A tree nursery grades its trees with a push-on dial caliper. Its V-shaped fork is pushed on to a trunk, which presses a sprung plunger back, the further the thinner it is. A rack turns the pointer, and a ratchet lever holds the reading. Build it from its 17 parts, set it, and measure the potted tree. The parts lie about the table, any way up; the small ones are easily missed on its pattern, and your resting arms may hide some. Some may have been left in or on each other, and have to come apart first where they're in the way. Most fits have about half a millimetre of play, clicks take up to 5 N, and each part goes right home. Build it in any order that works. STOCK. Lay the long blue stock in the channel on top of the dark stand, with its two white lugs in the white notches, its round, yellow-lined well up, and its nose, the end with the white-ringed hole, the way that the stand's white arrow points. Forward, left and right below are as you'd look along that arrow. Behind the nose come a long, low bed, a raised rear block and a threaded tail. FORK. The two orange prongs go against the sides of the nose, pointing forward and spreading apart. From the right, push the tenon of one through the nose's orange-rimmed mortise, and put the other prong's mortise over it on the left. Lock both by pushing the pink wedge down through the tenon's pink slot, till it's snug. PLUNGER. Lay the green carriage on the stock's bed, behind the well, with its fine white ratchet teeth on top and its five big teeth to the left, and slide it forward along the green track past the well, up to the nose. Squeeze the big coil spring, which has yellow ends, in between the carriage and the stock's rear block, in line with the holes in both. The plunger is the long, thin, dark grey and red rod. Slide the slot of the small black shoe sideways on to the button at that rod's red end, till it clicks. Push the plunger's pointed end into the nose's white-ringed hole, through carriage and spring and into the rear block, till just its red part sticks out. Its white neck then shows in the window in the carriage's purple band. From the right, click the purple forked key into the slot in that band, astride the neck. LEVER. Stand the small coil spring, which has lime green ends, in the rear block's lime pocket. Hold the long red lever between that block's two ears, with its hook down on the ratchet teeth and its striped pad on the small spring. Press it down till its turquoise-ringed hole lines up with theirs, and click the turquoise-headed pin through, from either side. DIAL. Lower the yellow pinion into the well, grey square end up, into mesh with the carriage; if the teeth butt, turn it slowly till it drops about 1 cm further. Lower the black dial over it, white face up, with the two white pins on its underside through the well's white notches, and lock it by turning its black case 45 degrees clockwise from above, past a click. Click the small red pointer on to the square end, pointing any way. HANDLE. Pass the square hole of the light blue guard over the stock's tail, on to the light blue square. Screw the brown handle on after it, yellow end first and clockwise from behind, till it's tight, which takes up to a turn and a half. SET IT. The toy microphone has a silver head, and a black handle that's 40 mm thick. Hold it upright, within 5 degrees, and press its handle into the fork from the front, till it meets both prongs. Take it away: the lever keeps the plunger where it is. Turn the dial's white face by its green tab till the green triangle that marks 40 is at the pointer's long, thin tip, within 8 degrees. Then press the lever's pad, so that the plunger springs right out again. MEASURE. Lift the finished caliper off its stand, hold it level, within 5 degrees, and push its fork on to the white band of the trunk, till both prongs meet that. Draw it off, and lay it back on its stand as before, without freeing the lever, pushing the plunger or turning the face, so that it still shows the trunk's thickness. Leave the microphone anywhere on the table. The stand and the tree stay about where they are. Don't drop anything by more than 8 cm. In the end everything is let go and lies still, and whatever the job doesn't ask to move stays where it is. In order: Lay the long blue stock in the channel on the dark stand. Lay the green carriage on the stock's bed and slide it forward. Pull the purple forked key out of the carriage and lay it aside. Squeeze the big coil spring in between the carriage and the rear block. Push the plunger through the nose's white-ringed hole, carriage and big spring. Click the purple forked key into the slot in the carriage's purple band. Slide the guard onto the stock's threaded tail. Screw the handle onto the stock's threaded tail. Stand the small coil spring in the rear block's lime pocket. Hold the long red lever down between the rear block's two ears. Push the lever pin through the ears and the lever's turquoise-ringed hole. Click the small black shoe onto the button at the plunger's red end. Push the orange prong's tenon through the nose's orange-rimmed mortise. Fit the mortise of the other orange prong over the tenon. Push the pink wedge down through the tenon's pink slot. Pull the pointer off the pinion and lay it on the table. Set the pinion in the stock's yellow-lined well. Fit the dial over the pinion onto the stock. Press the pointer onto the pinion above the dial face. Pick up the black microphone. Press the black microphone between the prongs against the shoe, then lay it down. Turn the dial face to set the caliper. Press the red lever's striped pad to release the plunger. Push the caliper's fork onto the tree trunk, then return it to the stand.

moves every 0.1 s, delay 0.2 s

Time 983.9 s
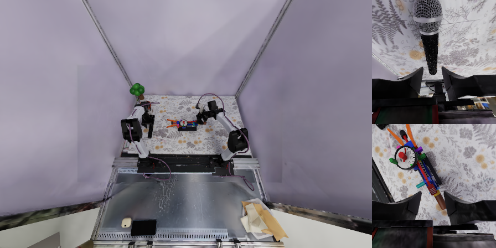C560 R526709379429566526544513589067 L414729372501600502600499500053

R499513493511475516500
R501518491509475516500
R502522489507476515500
R502521488504480513500
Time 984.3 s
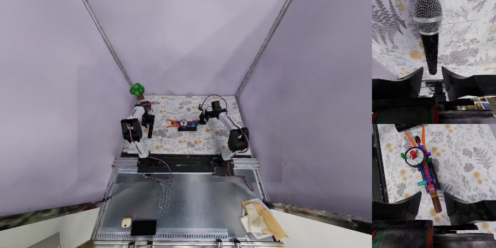C560 R526707379417553518524505597067 L414729372501600502600499500053

R501516490502485511500
R501511494502488510500
R502508499502491510500
R504509502501492510500
